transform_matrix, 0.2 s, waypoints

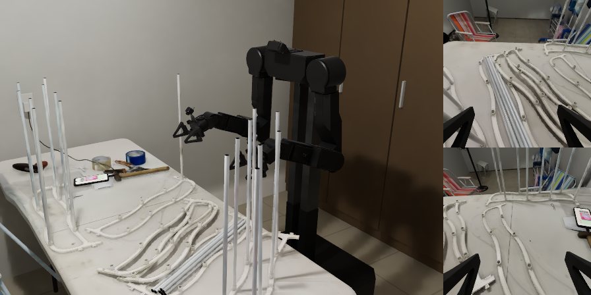R 437 -222 256, 93 2 -37, 1 -100 -3, 99. L 440 223 252, 93 -1 -38, 0 -100 4, 99. Camera 1376 1486 921, -53 -78 -34, -83 56 0
right matrix: 0.366 0.006 0.931 0.437 -0.024 -1.000 0.016 -0.222 0.930 -0.028 -0.366 0.256; gripper: 0.099
left matrix: 0.377 0.005 0.926 0.440 0.035 -0.999 -0.009 0.223 0.925 0.036 -0.377 0.252; gripper: 0.099

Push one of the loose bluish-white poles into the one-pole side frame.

right matrix: 0.371 0.014 0.928 0.441 -0.019 -1.000 0.023 -0.220 0.928 -0.027 -0.371 0.254; gripper: 0.059
left matrix: 0.398 0.013 0.917 0.443 0.044 -0.999 -0.005 0.222 0.916 0.042 -0.398 0.248; gripper: 0.059
